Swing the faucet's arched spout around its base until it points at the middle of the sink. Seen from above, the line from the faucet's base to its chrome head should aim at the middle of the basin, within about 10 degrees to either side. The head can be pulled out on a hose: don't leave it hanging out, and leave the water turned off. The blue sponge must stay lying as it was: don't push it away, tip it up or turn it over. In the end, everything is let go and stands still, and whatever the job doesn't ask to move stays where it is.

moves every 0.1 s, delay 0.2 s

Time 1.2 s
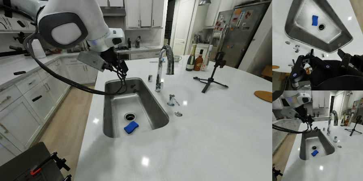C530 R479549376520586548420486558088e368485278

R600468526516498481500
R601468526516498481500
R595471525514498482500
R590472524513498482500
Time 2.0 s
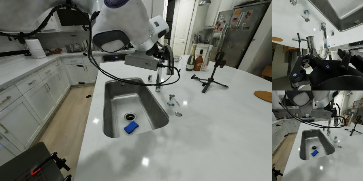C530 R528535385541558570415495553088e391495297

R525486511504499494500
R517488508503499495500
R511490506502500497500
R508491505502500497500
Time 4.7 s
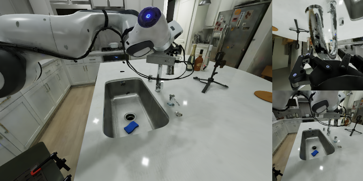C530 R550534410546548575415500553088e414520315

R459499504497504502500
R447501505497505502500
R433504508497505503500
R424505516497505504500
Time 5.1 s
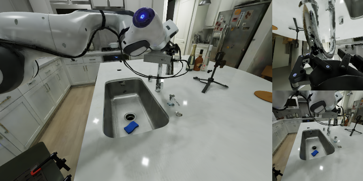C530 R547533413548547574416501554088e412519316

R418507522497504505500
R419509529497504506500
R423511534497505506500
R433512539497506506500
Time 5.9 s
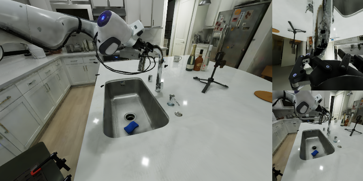C530 R517531431557548567424501565088e390505320

R485508526498503502500
R491506518498502502500
R493505512
R494505508
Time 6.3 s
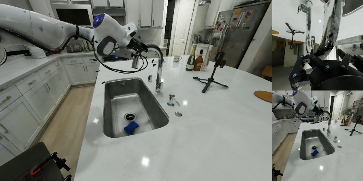C530 R511532439559548565426500567088e387507324

R494504507
R494504506
R494503506
R494503506
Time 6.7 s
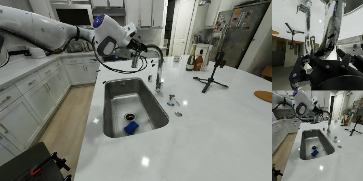C530 R511533440559548564427500568088e387508325

R494503506
R494503506
R494501501
R494498497
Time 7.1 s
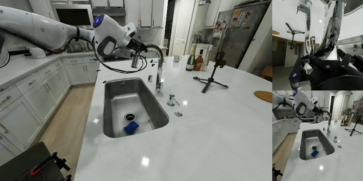C530 R511533440560549564427500568088e387508326

R490491488
R486483480
R477473469
R470466459
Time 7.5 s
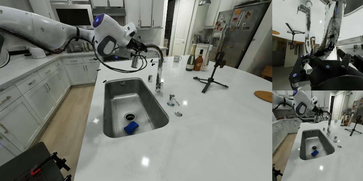C530 R511532440560549563427501568088e386507325

R468469455499500503500
R469477454499500504500
R474490460499500505500
R480499466499500505500
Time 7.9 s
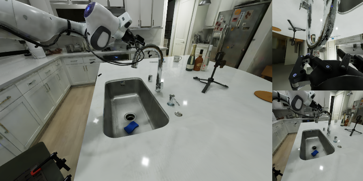C530 R506520435561547564427503568088e382502320

R486507474499500505500
R490510480498500504500
R493510483498500503500
R494509485499500503500
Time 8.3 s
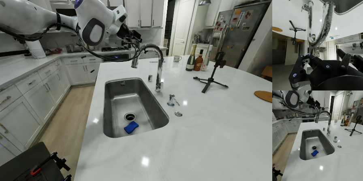C530 R501516429560548564427501568088e378496313

R495507486499500503500
R495506486
R495505487
R496505490
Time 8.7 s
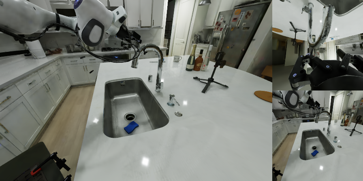C530 R501517428560549563427501568088e377496312

R497504495
R498503498
hold
R501500502
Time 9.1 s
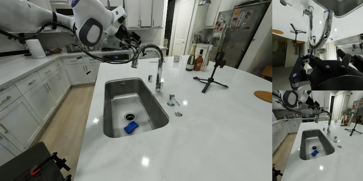C530 R500518425559550563427500568088e377494309

R502499502
R503499502
R503499502
R503499502
R503499502
R503499502
R503499502
R503499502
R503499502
R503499502
R502499501
R502499501
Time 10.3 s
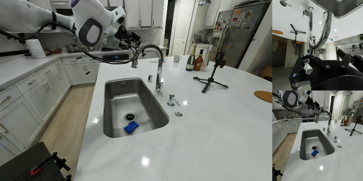C530 R499519425559551563427500568088e377494309

hold
hold
hold
hold
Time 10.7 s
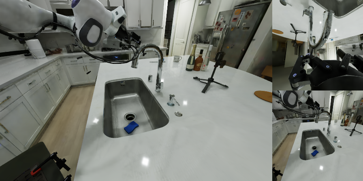C530 R500519426559550563427500568088e377494309

hold
hold
hold
hold
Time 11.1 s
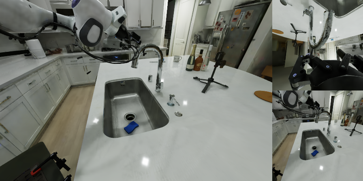C530 R500518426559550563427501568088e377494310

hold
hold
hold
hold
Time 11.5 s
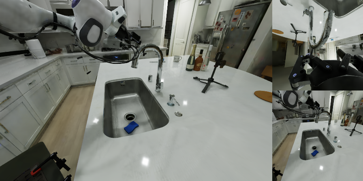C530 R500519426559550563427500568088e377494310

hold
hold
hold
hold
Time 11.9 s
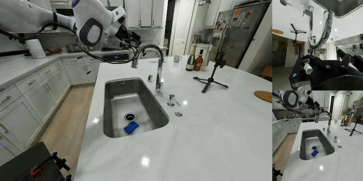C530 R500519426559550563427500568088e377494310

hold
hold
hold
hold
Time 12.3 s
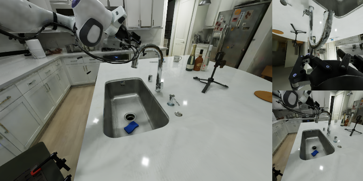C530 R500519426559550563427500568088e377494310

done
